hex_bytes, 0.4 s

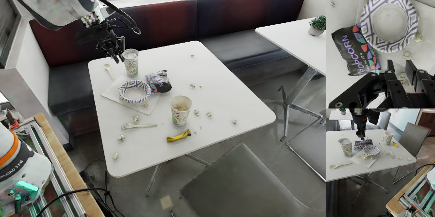R -186 447 682, 35 94 -2, -93 35 9, 24. Camera 624, 1 75 66, 100 -1 0

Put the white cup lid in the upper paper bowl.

57572883360A8478C5B99
